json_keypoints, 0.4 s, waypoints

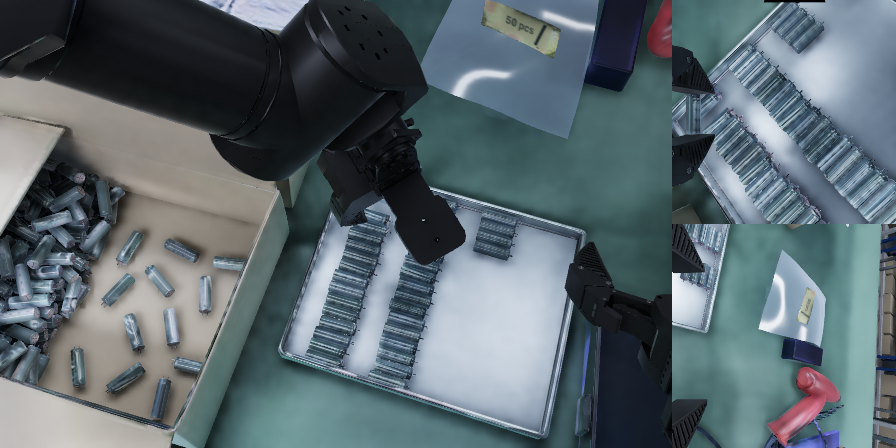R 480 -221 161, 79 15 -59, 19 -98 0, 108. L 520 39 59, 29 -3 -96, -66 72 -22, 39. Camera 131 -21 783, 43 12 -89, 27 -96 0
{"right": {"points": [385.3, -239.3, 232.1, 468.3, -158.0, 161.5, 492.6, -283.4, 161.3]}, "left": {"points": [485.0, 42.4, 174.1, 500.9, 60.7, 52.9, 539.9, 18.0, 66.1]}}

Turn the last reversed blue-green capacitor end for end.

{"left": {"points": [488.1, 45.4, 175.0, 523.9, 67.5, 60.1, 522.6, 19.3, 60.5]}}
